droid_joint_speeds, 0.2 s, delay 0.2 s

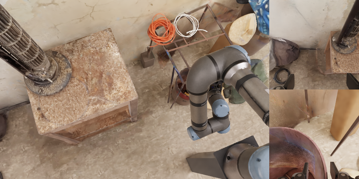R joints -90 -207 -94 71 75 19, 413 -564 -400, 62 -27 -74, -41 -91 -1, 40. L joints -44 -53 -111 -85 71 42, 370 424 511, 47 1 -88, 0 -100 -1, 88. Camera 166 -10 1050, 24 -10 -97, -38 -93 0

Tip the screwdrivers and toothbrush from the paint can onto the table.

[-0.01, 0.02, 0.00, -0.05, 0.01, 0.00, 1.00, 0.00, 0.00, 0.00, 0.00, 0.00, 0.00, 0.00]
